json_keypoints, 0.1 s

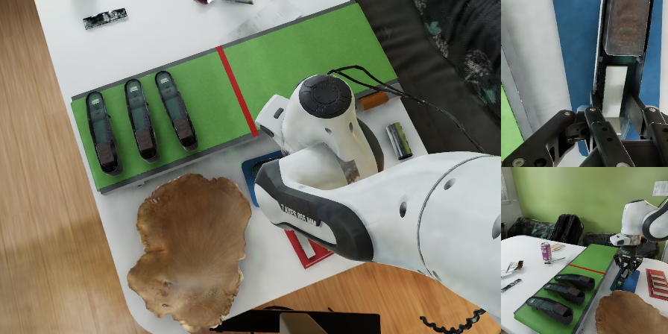R 513 85 52, 0 0 -100, -98 -21 0, 32. Camera 298 178 854, 24 0 -97, 5 -100 1
{"arm": {"points": [512.6, 85.2, 172.5, 538.1, 90.3, 52.5, 487.3, 79.1, 52.5]}}

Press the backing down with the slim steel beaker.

{"arm": {"points": [513.7, 79.8, 205.4, 539.3, 84.5, 85.4, 488.0, 74.5, 85.5]}}
